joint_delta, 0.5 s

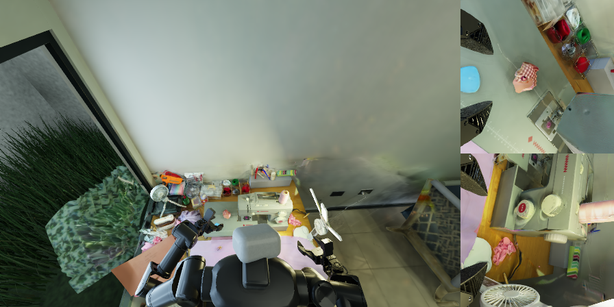R joints 58 -9 -49 -160 -29 45 32, 269 -341 239, 78 21 -59, 27 -96 2, 92. L joints 10 44 -1 -138 37 67 -11, 395 190 137, 52 -43 -74, -64 -77 0, 68. Camera -86 61 1338, 68 4 -73, 4 -100 -2

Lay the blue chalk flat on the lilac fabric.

L576518533488478456479499
